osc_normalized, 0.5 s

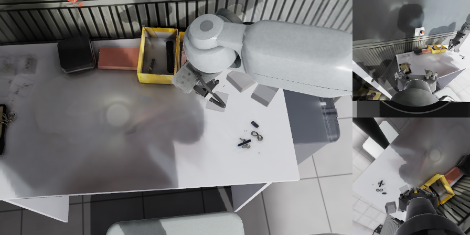R 510 -81 79, 18 1 -98, 67 73 13, 14. L 297 449 200, 75 -32 -58, -38 -93 2, 89. Camera 112 4 915, 36 -3 -93, -9 -100 0

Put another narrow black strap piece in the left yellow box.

[-0.132, -0.121, -0.046, 0.010, 0.048, -0.127, 0.72, 0.000, 0.000, 0.000, 0.000, 0.000, 0.000, -1.00]
